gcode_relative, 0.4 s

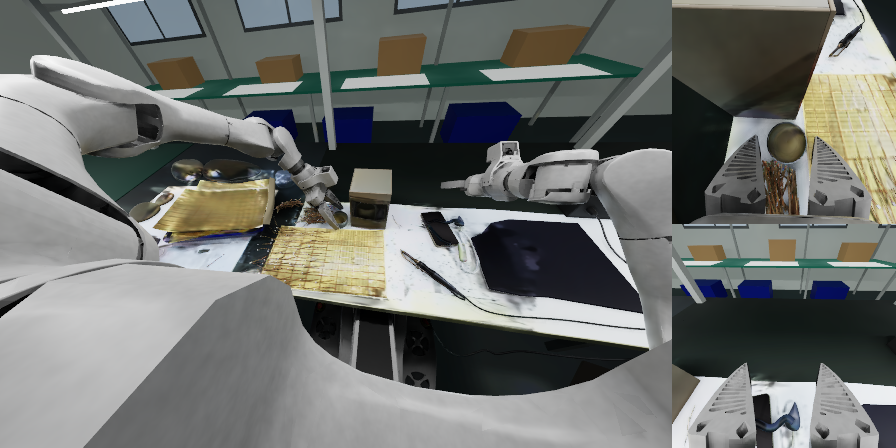R 459 -275 132, 76 1 -65, 2 -100 0, 119. L 374 156 30, 0 -47 -88, -100 0 0, 97. Base. Head 11 49. Camera -122 37 569, 64 17 -75, 16 -98 -9

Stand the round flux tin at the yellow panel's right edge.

T1 G91 G1 X0.0 Y0.0 Z0.0 A0.0 B0.0 C0.0 S119.6
T2 G91 G1 X-1.7 Y-3.2 Z-7.9 A-0.7 B-0.1 C-0.5 S65.4
